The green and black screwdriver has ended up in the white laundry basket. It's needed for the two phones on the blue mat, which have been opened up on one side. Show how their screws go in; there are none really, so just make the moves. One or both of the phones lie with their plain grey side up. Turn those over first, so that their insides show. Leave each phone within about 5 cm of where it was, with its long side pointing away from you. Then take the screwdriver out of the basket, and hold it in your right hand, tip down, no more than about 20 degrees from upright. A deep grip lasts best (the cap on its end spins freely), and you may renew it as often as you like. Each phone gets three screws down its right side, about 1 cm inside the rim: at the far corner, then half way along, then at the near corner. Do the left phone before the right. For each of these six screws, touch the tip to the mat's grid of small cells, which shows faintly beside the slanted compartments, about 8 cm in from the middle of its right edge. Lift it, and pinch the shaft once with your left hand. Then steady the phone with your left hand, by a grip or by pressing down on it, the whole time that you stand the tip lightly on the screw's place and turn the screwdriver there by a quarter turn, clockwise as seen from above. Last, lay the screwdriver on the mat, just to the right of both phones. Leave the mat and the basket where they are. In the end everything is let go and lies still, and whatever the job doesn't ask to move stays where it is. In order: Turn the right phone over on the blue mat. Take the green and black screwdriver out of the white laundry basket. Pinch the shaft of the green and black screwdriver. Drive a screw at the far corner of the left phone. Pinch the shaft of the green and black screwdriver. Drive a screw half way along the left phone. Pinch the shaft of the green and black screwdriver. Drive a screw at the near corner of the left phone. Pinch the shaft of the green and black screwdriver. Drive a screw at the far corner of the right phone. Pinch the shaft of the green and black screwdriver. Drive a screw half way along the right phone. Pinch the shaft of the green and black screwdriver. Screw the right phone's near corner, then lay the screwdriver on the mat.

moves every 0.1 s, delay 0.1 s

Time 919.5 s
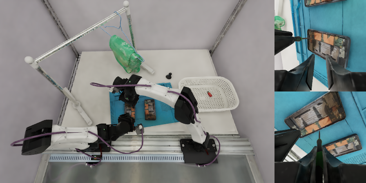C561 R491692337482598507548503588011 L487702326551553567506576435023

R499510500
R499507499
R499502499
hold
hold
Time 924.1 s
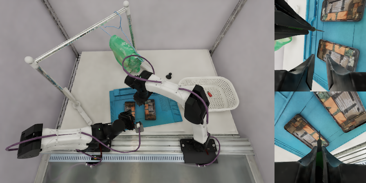C561 R510690342507599513573503432011 L495689328565538566523573436023

R588487528500512495490 L597447543483508444511
R583487527501511495490 L602445547481507440511
R568496523503508496490 L598449546483506441518
R554504521504507497490 L590456546484504444511
R532512514505503498490 L569469537489502457513
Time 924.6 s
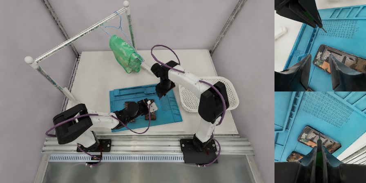C561 R540691354514599506557497418011 L526692346579522557549534420044

R516515510506501499490 L550479530493501468506
R507511504505499498490 L524487516497500482500
R507507500503499497490 L506497507499499492500
R507500500503499497490 L499493504501499495500
R508497500502499497490 L499489504502499496500
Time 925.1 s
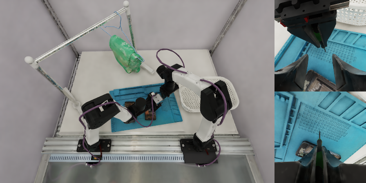C561 R543698355514599507555498417011 L536697352581516556553518417049

R507495500502499497490 L500489504502499496500
R507494500502499497490 L500488504502499496500
R507494499502498497490 L500488504502499496500
R507494499502498497490 L500488504502499496500
R506494499502499497490 L500489504502499496500
R505494500502499498490 L500490503502499496500
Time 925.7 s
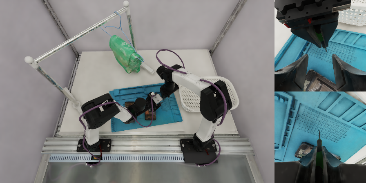C561 R544699355515599507556498417011 L536696352581515556554518418049

R504494500 L501492502502500497500
R503495499 L500494501
R502497498 L500497500
R501500497
R501501497
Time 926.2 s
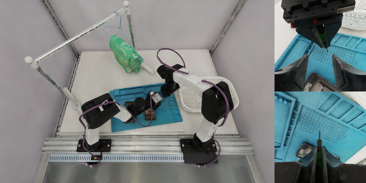C561 R544697355516598510557499418011 L536694353581511557555518418049

R501501498
hold
hold
hold
hold
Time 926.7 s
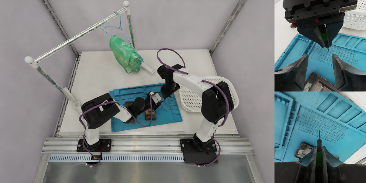C561 R545697355516598509557498418011 L536695353582511557555518418049

hold
R499507499498500499490
R500513498496500498490
R501517498495500497490
R502520497494500496490
R501521497494500496490
R501519497494500496490
R501515498496500497490
R501514498496500497490
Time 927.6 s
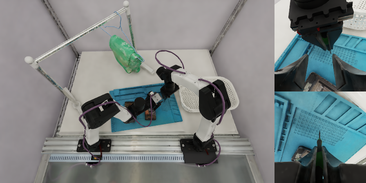C561 R545700354518598505557494418011 L536695353582511557555518418049

R501514498496500498490
R501514498496500498490
R499501498499500500490
R497489499503500503490
R483467493505500515490
R470445488506499527490
R464440487506499531490
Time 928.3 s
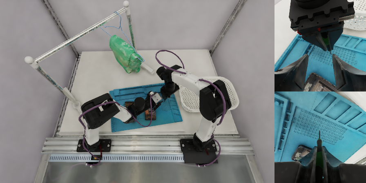C561 R543696353512599507557499418011 L536694353582511557555518418049

R464446487505499529490
R477470492502499518490
R487487497500499509490
R492493500501500505490 L500501500499500500460
R494493501501500504490 L500500500500500500460
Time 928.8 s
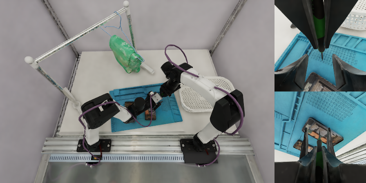C561 R537685351493599512556514419011 L536694353582511557555518418038

R494493501501500504490 L500500500500500500462
R494493501501500504490 L500500500500499500489
R494494500501500504490 L499499502
R494493500501500504490 L499499502
R494494500501500503490 L498499503
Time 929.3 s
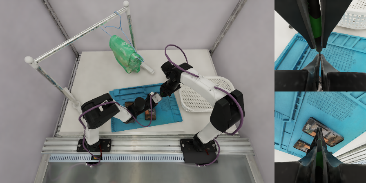C561 R537685351493599513556514419011 L536695352582512556553517417002

R494494500501500503490 L499499502
R495494500501500503490 L499499503
R495494500501500503490 L499499502
R495494500500500503490 L499500503500499500522
R495495499 L499500502500499500522
R496497499 L500501501500500500519
hold
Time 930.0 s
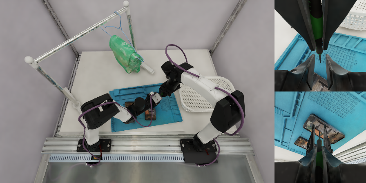C561 R535683350489599511556516419011 L536694353581512558556518419023

R502501502 L501501499
R503501502 L502501499
R503501502
R502501502 L493501497500503500500
R502501502 L484501496500504499500
R500501501502497498490 L461514486488510505500
R499502500502493498490 L445521476476516509500
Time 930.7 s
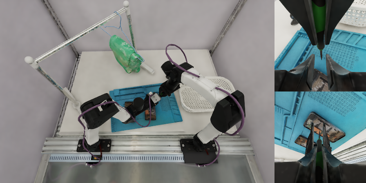C561 R535683350489599512556516419011 L530698352581516556554517417023

R492503495504481498490 L425518464457523513500
R486504492505469497490 L415519451440529516500
R477505487507455497490 L411514439427534518500
R470507486509445496490 L411511426417538518500
R464511483510437496490 L417508441420537519500
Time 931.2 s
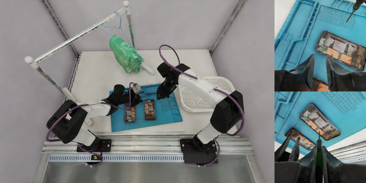C561 R529682345486598513580518443011 L504698350584545529539485409023

R460515482510431495490 L416500458424533520500
R457516480510427494490 L431502480436525516500
R455515479511424495490 L447505497448518511500
R454515478511424495490 L462501498460513505500
R455515476510425495490 L476498495471509501500
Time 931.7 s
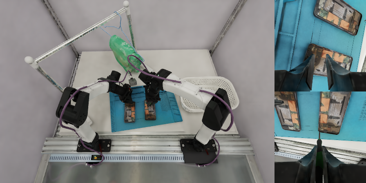C561 R512684333482598509596515525011 L488703354575565491532452418023

R457515478509430496490 L488497481479507498500
R460515478509434496490 L499494471485506496500
R467517480507443496490 L504492477489505495500
R470518482507450496490 L506493484492504495500
R475522488505463497490 L507494487493503496500
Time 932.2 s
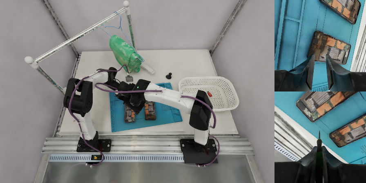C561 R495686323479598505552507585011 L483703352574565481530443423023

R479527493504474498490 L507495489494503496500
R489526498501486498490 L506496491494502496500
R494524502500494499490 L505498493496502497500
R496519503500497499490 L502500495497501499500
R497517503 L501500498
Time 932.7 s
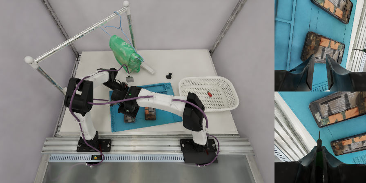C561 R491690320480598504535504593011 L485702350576561476526438426023

R499517502
R499517502
R499517502499497499490
R499517502499497499490
R499516502
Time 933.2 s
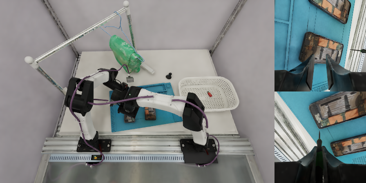C561 R491692320480598503534504594011 L485702349576560475525438426023

R499511502
R499505501
hold
hold
R501498500
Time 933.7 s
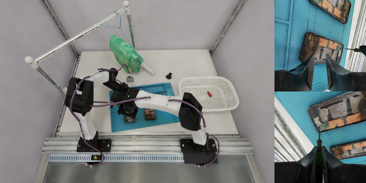C561 R491695320481598503532503595011 L485702349576560475525438426023

R501497499
R501497499
R500497498
R501498499
R501498499
R501498500
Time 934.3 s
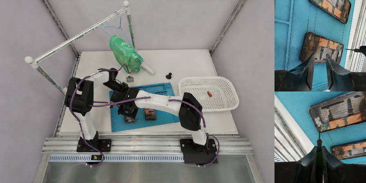C561 R491695320481598502532504595011 L485702350576560476526438426023

R501497499
R501497500 L500508497497500501500
R501497500 L500515495494500502500
R501498500 L499519494493500502500
R501498500 L498519494493500502500
R501498500 L497514495494500502500
R501498500 L497512495495500502500
R501503500500501498490 L497510496495499501500
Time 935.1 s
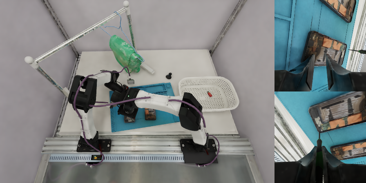C561 R491695320481598502532504595011 L485708348575560471527433431023

R502509500499501497490 L496511496495499501500
R502513500499501496490 L496511495496500501500
R502516500499501495490 L497511494497500501500
R503519500498501494490 L497511494
R503522500498501493490 L497511495
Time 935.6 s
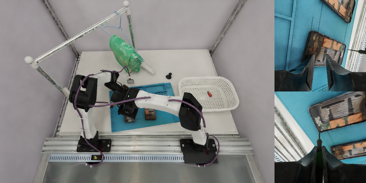C561 R491696320481598502532504595011 L485708348575559470527431433023

R503521500498501494490 L496511494498501502500
R502518500498501495490 L496511494498501502500
R501514500499501496490 L496511494498501502500
R501513500499501496490 L496511494
R501513500499501496490 L496511494498502502500
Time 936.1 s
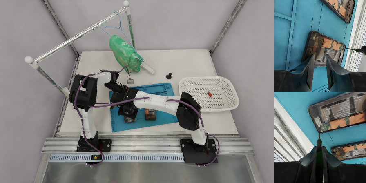C561 R491698320484599501532504595011 L485708349576558470527431433023

R501513500499501496490 L496511494499502502500
R503511502501523495490 L496511494499502502500
R505510504503545494490 L496512494500502503500
R508510503504567492490 L496512494500503503500
R511510501504580491490 L496512494500503503500
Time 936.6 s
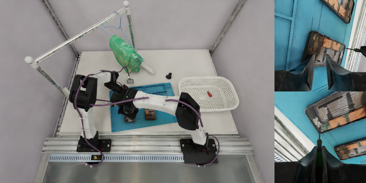C561 R491698320487599505557503582011 L485708349576558470527430434023

R511510501504585492490 L496512494500503503500
R510510502505586493490 L496513494500503503500
R510509503505585494490 L496513494500503503500
R511509503505584494490 L496513494500503502500
R511509503505575494490 L496513494500503502500
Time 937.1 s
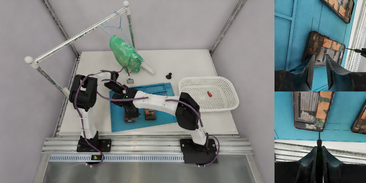C561 R492698319500599514600500500011 L485708349576558470527430434023

R511509503504568494490 L496513494500503502500
R509498503504541497490 L496513494500504503500
R507487504504517501490 L496514494501504503500
R506470505506504505490 L496500497506504501500
R505454506508500510490 L497486500512503500500
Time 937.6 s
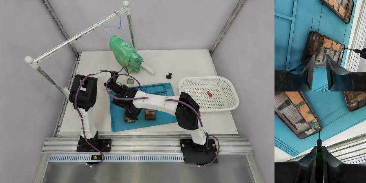C561 R492698319507599512589499454011 L485708349576557470527430434023

R514452512508502510490 L498465505520503498500
R524458518507505507490 L499444510527502496500
R542475529504509501490 L511440520532498494500
R555490536502512497490 L521447524533494492500
R569496541500514494490 L541457526535486488500
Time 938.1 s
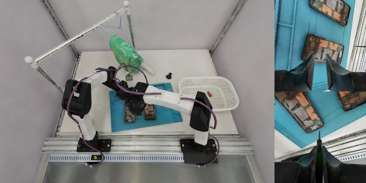C561 R500687326501599516583508445011 L486694353579560487524449417023

R576493544500515494490 L557462530537480484500
R577489545500515494490 L570455531545473479500
R578489544500515494490 L578441537552468473500
R573492539500513494490 L578441534556465471512
R569496536500512493490 L580442528559464469512
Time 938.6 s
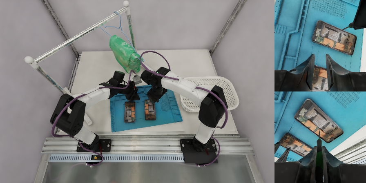C561 R528687346510599511566502425011 L507693354584550521535479408026

R554503530501509495490 L577452519556466470518
R543509526503507496490 L574460514553469471511
R526518516503503497490 L560478509541476477512
R513524512504500498490 L545492504530482482506
R506521505503498497490 L523489505519488487500
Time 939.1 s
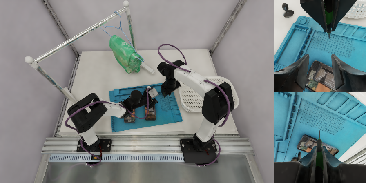C561 R544692354514599507555498416011 L534699350584524549547513413049

R506518502502498496490 L506481510511492490500
R505511502502498496490 L498469515509493491500
R506507502502498497490 L498472511507495492500
R505503503502498497490 L498476509506496494500
R505502503502498497490 L498476509506496494500
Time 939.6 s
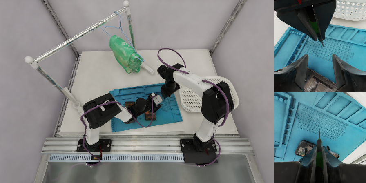C561 R544696354514599507555498416011 L536700351583519553551516415049

R505501502502498497490 L498477508506497494500
R505501502502498497490 L498477508505497494500
R505501502502498497490 L499479507505497494500
R504501501501498497490 L498482506504498496500
R503500501 L498486504503498497500
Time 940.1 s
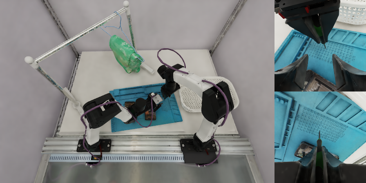C561 R545697355516598508556498417011 L536697352582514555553517417049

L498490502
L499494501
hold
L500503499
L500504499
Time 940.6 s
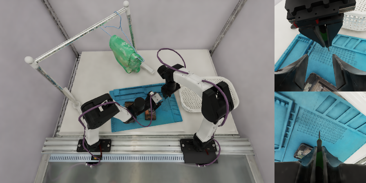C561 R545697355517598509557498418011 L536694353582511557555518418049

L500504499
L500503499
L500503499
L500503499
L500503499
L500503499
L500503499
L500502499
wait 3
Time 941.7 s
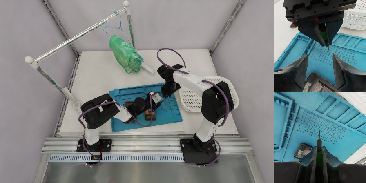C561 R545697355517598509557498418011 L536694353581512557555518418049

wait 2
R498506498498500499490
R498512497496500498490
R498516496495500498490
R498516496495499498490
R499512497496500498490
R499513496496500498490
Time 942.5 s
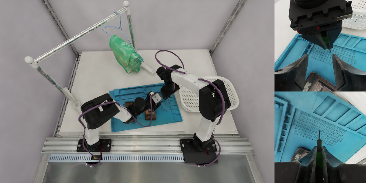C561 R545700354519598505557493418011 L536694353581512557555518418049

R499513496496500498490
R500513496496500498490
R500513495496500498490
R500513495496500498490
R498501495500500501490
R496488496503500504490
R482466490505499516490
R468445485507499527490
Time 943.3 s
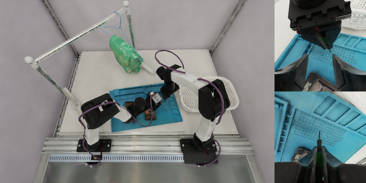C561 R545700354518598505557494418011 L536694353581512557555518418049

R463440483507499531490
R465447484505499529490
R479472488501499517490
R490490493499500507490
R495497496499500503490 L500500500500500499460
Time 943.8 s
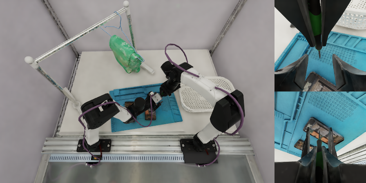C561 R537684351493599513557515419011 L536694353581512557555518418049

R496497497 L500500500500500499460
R496497497 L500500500500500499462
R496497497 L501499501500500499489
R496497497
R496497497
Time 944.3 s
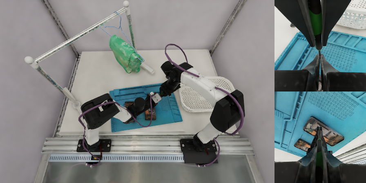C561 R537684351493599513557515419011 L536695353581512557555518418002

R496497497
R497497497
R497497497
R497497497
R497497497 L501499501500500499522
R497497497 L501499501500500499522
R497498497 L501499501500500500519
R502499501 L500502500
R505500503 L500504500
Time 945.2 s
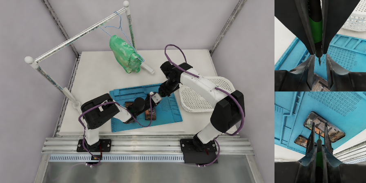C561 R535683350489599512556516419011 L536693353581510557555518418023

R505502503 L500503500
R505502503 L500503500
R505502502 L489502493500500500500
R504502502 L479500487501500499500
R503502502501496498490 L459508475496497501500
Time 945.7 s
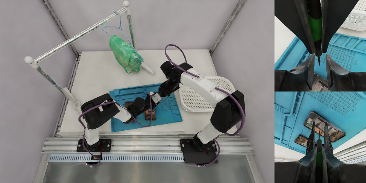C561 R535683350489599512556516419011 L534696352581512557555518418023

R502502502502492498490 L445509467493494501500
R500503504505477496490 L448508470490491501500
R499504506507464495490 L458511476488488502500
R496506510510449493490 L479510486492492502500
R492507515511440493490 L490511491495496502500
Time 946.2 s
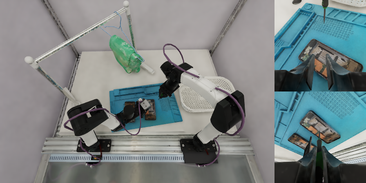C561 R536683349489599512574516435011 L517700341576522561560511421023

R487508518513431492490 L494508495498498502500
R484508518514425492490 L495506496
R483508517515423492490 L495506496
R482508518515423492490 L495506496
R482508518514427493490 L495506496
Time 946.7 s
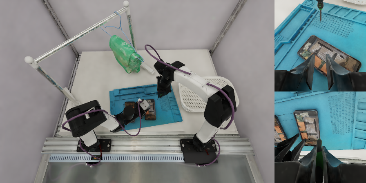C561 R532686352487598514599512511011 L517701341575523562561510421023

R480508517514430494490 L496505496
R480510516512440495490 L498503498
R480512516511449497490
R481516515509465499490
R482519513507477501490
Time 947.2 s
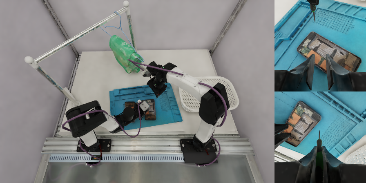C561 R529689355484598515571501570011 L516702340575524562561510422023

R486518508503488501490
R491518501500494500490
R492514501499496500490
R493512501499496501490
R492510502499496501490
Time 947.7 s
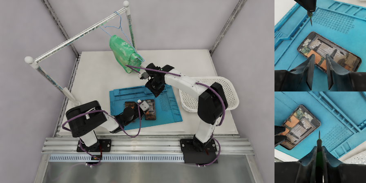C561 R528692356483597516567499575011 L516702340575524562562510422023

R492509502499497501490
R492509501499497501490
R492509501499497501490
R492508501499497501490
R493505500500497501490
R495501500
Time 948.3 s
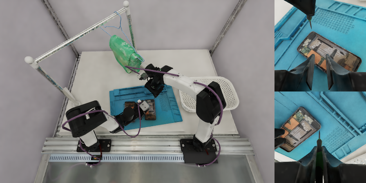C561 R527695356483597515565500576011 L516702340575524562562510422023

R497499500
hold
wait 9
L499507499499500502500
L498515498497500504500
L497519498497500505500
